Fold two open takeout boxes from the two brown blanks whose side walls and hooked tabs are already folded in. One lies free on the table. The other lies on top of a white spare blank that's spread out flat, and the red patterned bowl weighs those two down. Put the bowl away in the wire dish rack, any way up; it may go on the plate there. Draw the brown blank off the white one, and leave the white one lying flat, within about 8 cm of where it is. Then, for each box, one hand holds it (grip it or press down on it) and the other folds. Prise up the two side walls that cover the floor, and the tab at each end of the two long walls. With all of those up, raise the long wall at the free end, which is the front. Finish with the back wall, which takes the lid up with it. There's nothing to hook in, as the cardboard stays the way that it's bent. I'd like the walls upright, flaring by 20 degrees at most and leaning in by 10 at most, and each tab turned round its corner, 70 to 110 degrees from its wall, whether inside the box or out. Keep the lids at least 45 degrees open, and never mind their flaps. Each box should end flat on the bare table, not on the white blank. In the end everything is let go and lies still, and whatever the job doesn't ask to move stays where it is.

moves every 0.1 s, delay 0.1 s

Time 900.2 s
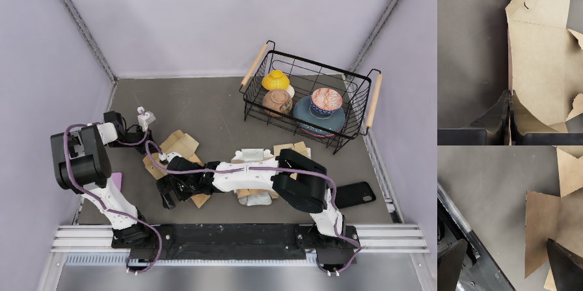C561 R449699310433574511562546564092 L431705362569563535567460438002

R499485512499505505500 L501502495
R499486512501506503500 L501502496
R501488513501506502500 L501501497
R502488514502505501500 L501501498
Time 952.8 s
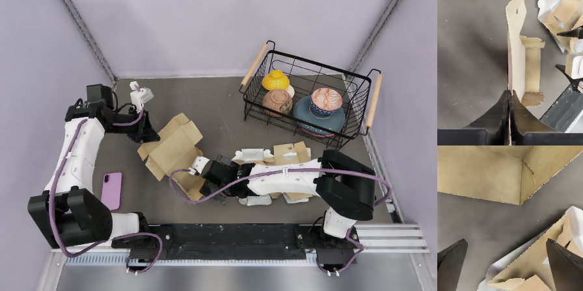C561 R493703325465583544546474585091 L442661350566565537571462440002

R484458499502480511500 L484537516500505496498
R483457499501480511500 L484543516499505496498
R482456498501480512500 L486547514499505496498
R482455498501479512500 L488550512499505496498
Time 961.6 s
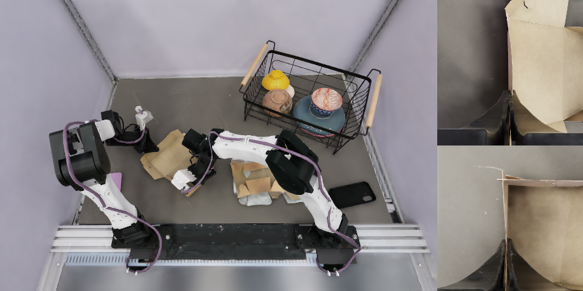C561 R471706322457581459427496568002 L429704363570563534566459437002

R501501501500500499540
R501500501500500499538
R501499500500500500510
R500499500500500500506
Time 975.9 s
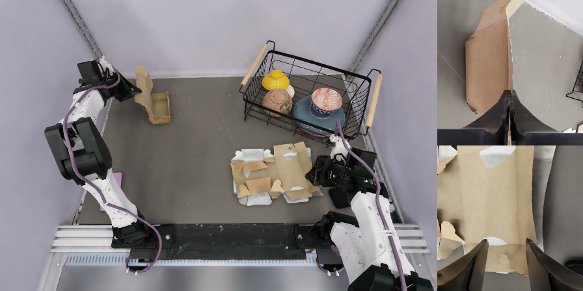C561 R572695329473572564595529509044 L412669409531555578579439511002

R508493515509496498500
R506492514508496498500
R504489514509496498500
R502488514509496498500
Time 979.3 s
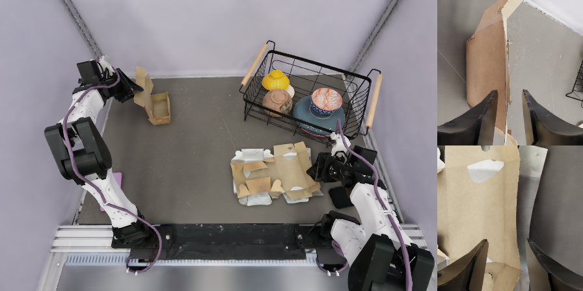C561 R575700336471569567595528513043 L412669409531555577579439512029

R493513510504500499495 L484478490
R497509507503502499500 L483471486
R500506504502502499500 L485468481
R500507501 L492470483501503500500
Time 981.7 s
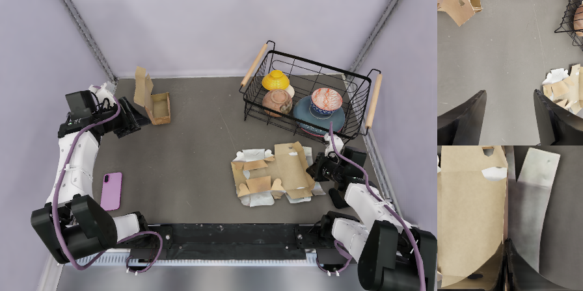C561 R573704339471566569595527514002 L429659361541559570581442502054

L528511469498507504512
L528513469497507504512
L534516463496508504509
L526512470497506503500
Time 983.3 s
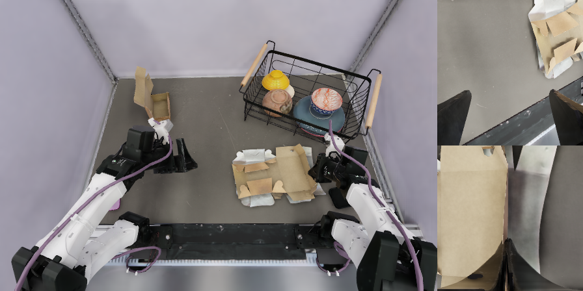C561 R573702336474571565596525511002 L464675330554570547584449481089

R493467511507499502499 L513517502
R493467511507499503499 L506508506503498500500
R493466512507499503499 L502503506504497499500
R493468513507499503499 L501503503503498499500
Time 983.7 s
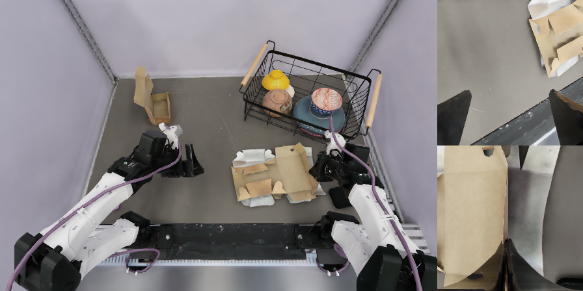C561 R572696335474572564596524512002 L468680329554571546584450479089

R493473513507499503499 L501504501
R493475513508499503499 L501503501
R494475513508500503499 L501502501
R494473514509500503499
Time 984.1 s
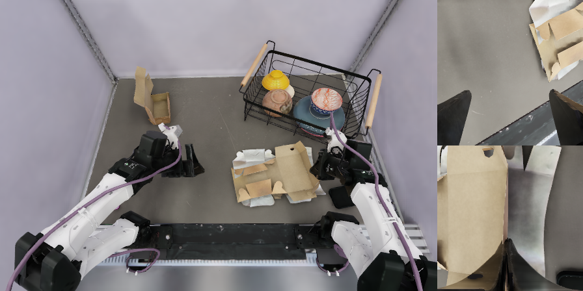C561 R572693334474573563596524512002 L468681330553570547584450480089

R494471516509499503499
R494473516510499504499
R495476516509499504499
R495480515509499504499
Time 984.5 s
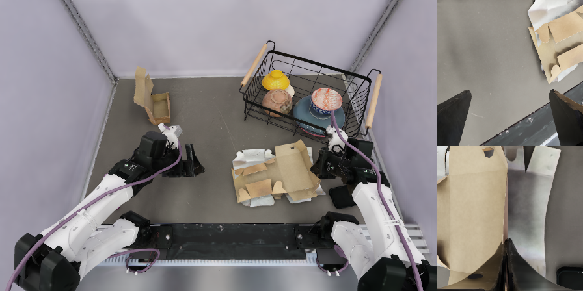C561 R571690334474573563596524512002 L468681330554569548584449479089

R495480515509499504499
R495480516510499503499
R495480516510499503499
R495481516510499503499
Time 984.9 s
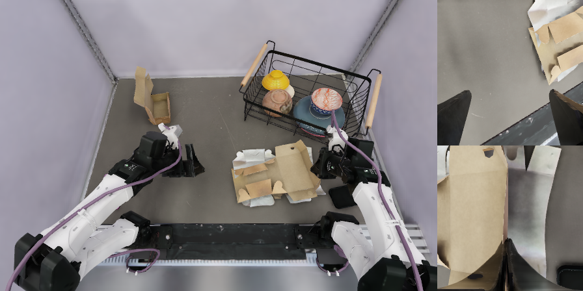C561 R571690334474573563596524511002 L468681330554569548584449479089

R495484514509499503499
R496489511507499502499
R497493507505499501499
R498497504
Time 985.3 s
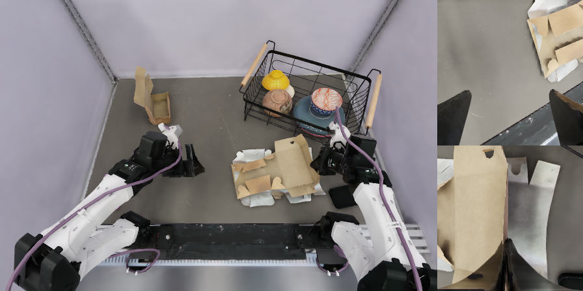C561 R570686337473568568596526513002 L468681330554569548584450479089

R500499502
hold
R501502499
R501503498
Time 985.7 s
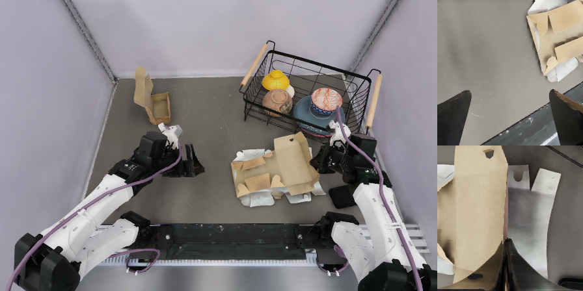C561 R570685338472566569596526514002 L468681330554569548584450479089

R501503498
R501503498
R501503498
R501502499
R501503499
R501502499
R501502499
R501502499
R501502499
R501502499
R500502499
R492502495
R486501492
R486501492
R486503492
R490508492496504501499
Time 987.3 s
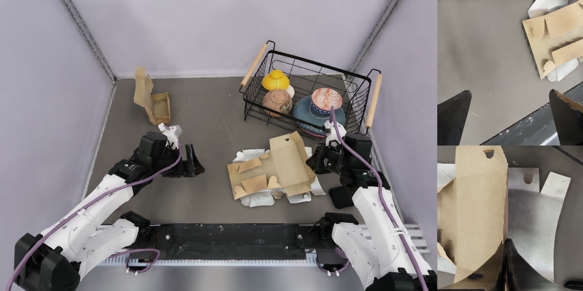C561 R566683338470565570595525518002 L468681330554569548584450479089

R489510492496504500499
R491509493496504500499
R493508494497504500499
R495507495498504500499
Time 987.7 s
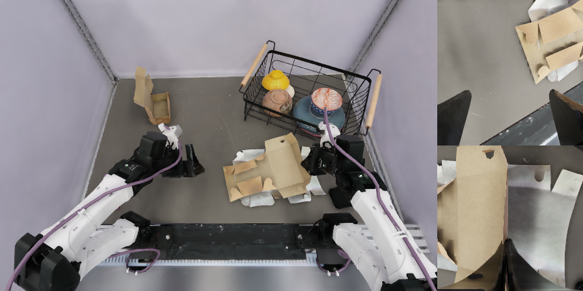C561 R561683336469566569595525518002 L468681330554569548584450479089

R495507495498504500499
R494507495498504500499
R497506496499503500499
R500506498499503500499
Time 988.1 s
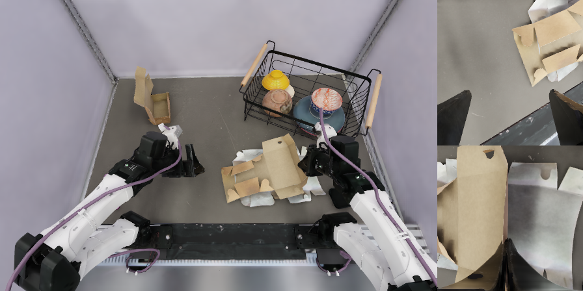C561 R559684336469566568595526518002 L468681330554569548584450479089

R503506498499503500499
R503506499499503500499
R502506499499503500499
R502506499499503500499
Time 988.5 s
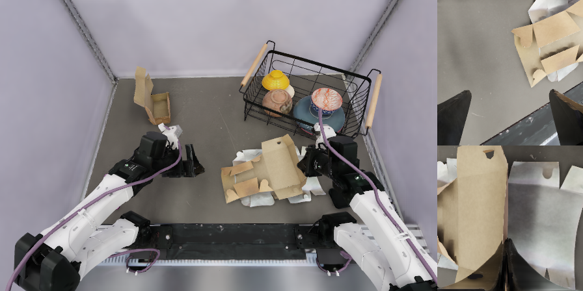C561 R558684335470567568595526517002 L468681330554569548584450479089

R502505499
R501502500
hold
R499498502
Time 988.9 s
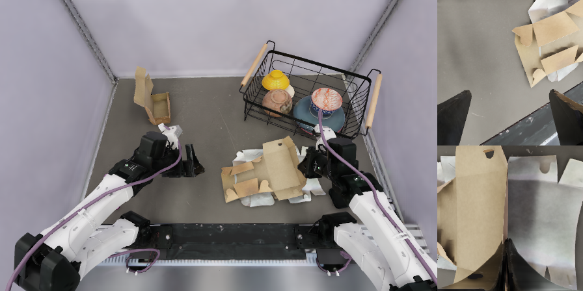C561 R559686335472568568596526514002 L468681330554569548584450479089

R499499501
hold
hold
hold
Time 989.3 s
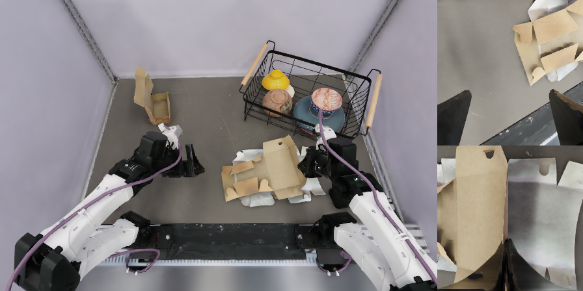C561 R559685335472567569596526514002 L468681330554569548584450479089

R491500499
R483499499
R470499502500496500499
R464500506500496500499
R461500513500495499499
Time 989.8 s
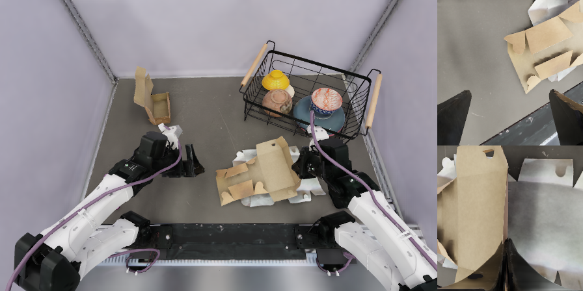C561 R552685334468567567595526520002 L468681330554569548584450479089

R459496519501495500499
R469489521503497501499
R466480528506496503499
R463479530507493504499
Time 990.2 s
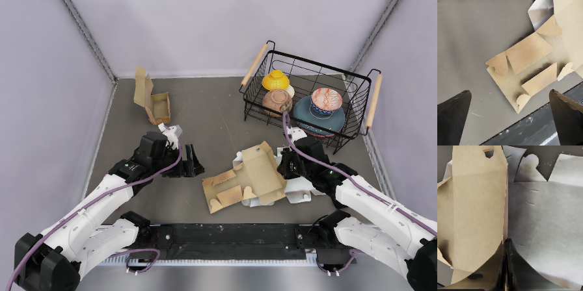C561 R541690335464572560593524527002 L468681330554569548584450479089

R466482527505493503499
R462485527505490503499
R459484527504488503499
R462484524504488503499
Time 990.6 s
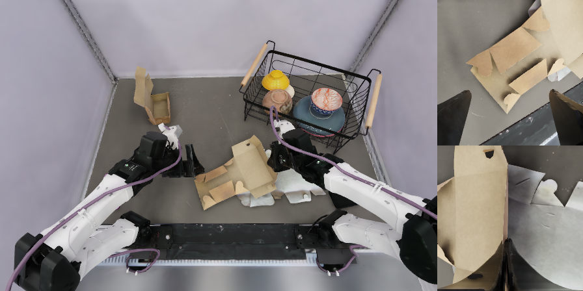C561 R532689341460571559591525532002 L468681330554569548584450479089

R458484525504485503499
R457485525504483503499
R461486523504484502499
R458487523504482502499
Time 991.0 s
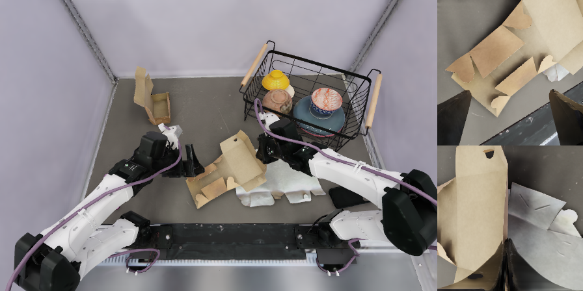C561 R522688348454570554587525542002 L468681330554569548584450479089

R457488522504480502499
R460488521503482502499
R458489522503480502499
R457490521502479502499
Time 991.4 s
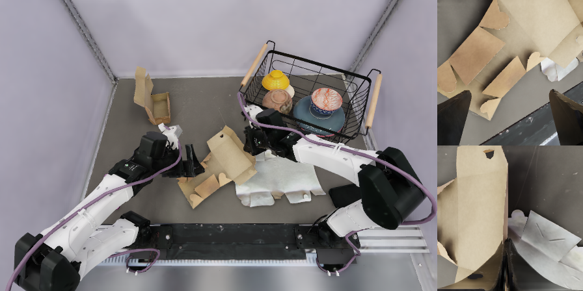C561 R511688354447570548581525554002 L468681330554569548584450479089

R462490518502480502499
R460493516501479501499
R461496513500477500499
R465496511499479500499
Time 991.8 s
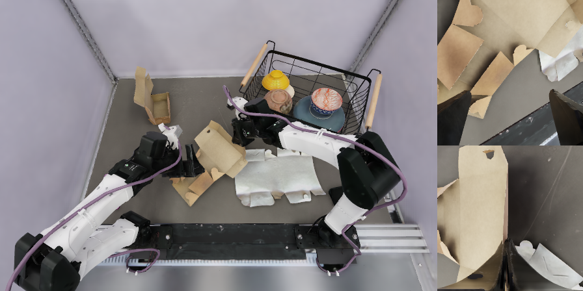C561 R500686362439567541571525566002 L468681330554569548584450479089

R463498511499477500499
R464500509498476500499
R459503512498474500499
R458507512498472500499
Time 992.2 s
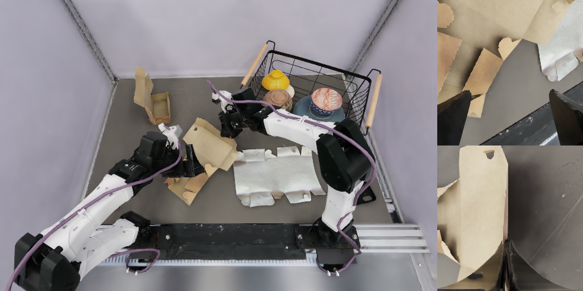C561 R489686368432567530559525577002 L468681330554569548584450479089

R463515507498473499499
R469519503497474499499
R477523499497477499499
R482525498497480499499
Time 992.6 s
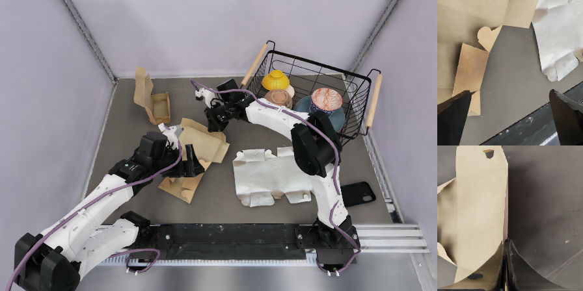C561 R477691375427567516542524587002 L468681330554569548584450479089

R489526497497484500499
R493525496497487500499
R496519495497490501499 L500508500
R497512496498492502499 L500514500
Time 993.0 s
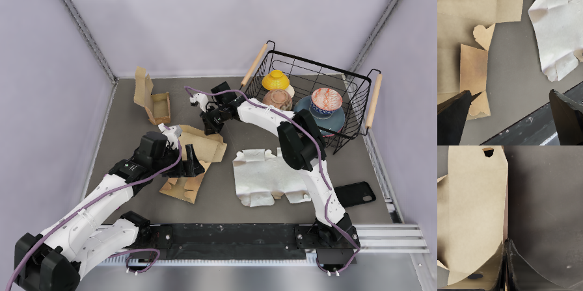C561 R474700376427568507533525591002 L468681330554570548584450479089

R497505498499494502499 L500518500
R498502499499495503499 L501514503
R498502499499495503499 L503507506504500499500
R498504499499496503499 L504504508505500498500
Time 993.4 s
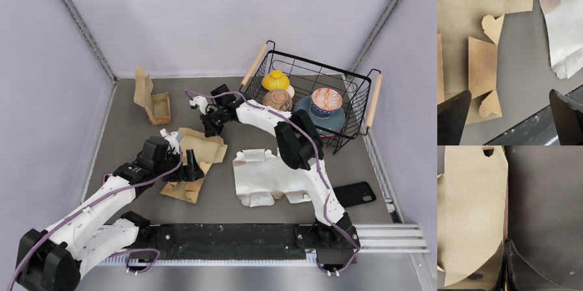C561 R474702375428569506531525592002 L467688328552572545585450481089

R498505499498496502499 L504503508505500498500
R499507499498496502499 L503504507504500499500
R500508498498496501499 L502504507504500499500
R500507499498496502499 L502503507504500499500
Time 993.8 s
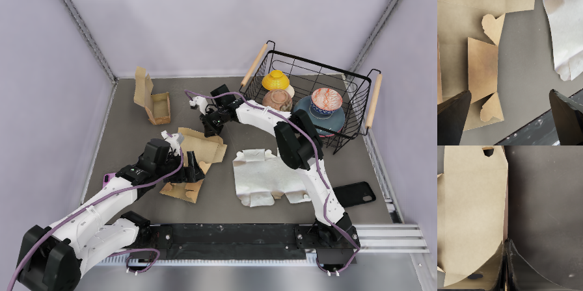C561 R473703376427568506530525592002 L468690328553572546584450481089

R500504499498496502499 L502501506504500499500
R500504499498496502499 L502499506504500499500
R500504498498496502499 L502496507504500499500
R500503498498496502499 L502496506503500499500
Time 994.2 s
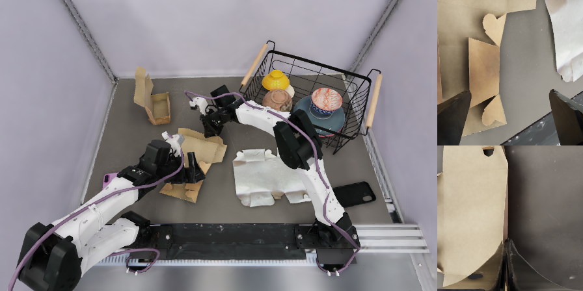C561 R473704376427568506530525592002 L468692328553571546584450480089

R500503498498496502499 L501497506503500499500
R500503498498496502499 L501497505503500499500
R500503498498497501499 L501497505503500499500
R500502499 L501497504
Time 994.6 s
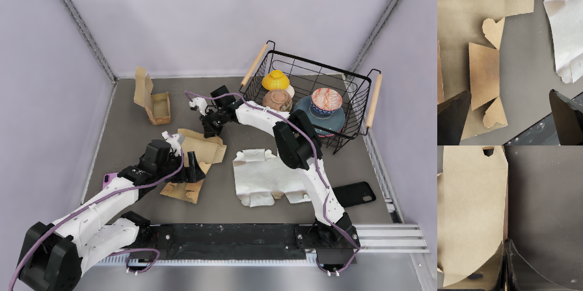C561 R473704375426567504528525593002 L468691329553571547584450480089

R501501499 L500499502
R502501499
R503501498
R503501499
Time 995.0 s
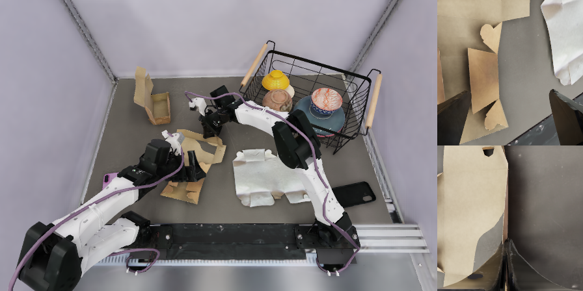C561 R472704375425566502525526593002 L469691330554569548584450479089

R503501499
R502501499
R502501499
R502501500
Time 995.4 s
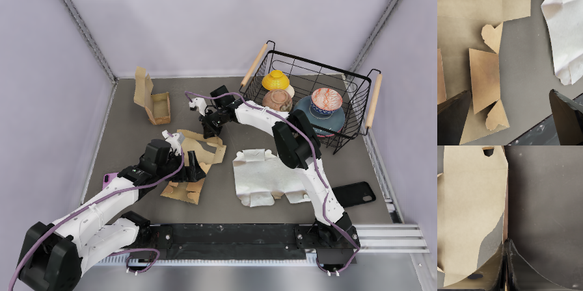C561 R472704375425567501525526593002 L469691330554569548584450479089

R502501500
hold
R501502500
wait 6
L500503500500500502500
L500506499501500504500
L500509500501500505500
L501511500502501507500
L501511502502501507500
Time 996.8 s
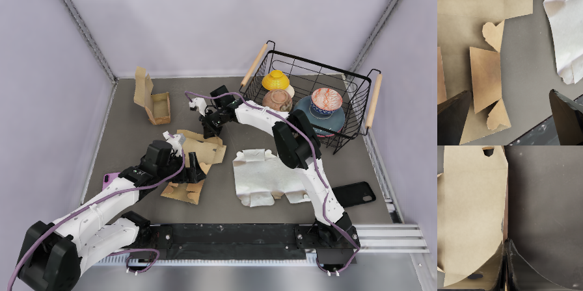C561 R472704375425567501525527593002 L469692329553571547585452478089

L501509503503500506500
L500508504503500506500
L500509504504499506500
L500509505504499506500
